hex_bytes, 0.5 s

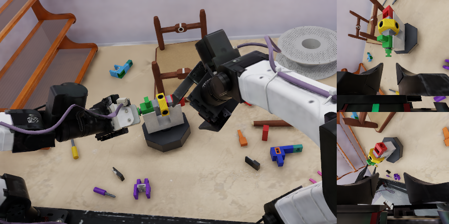R -33 543 497, -35 77 53, 68 60 -42, 77. L -212 572 533, 62 52 59, 19 64 -75, 40. Camera 701, -12 73 68, 99 16 0

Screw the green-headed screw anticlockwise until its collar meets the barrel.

80080080080080080022A85B8178CF8018117FA8B7
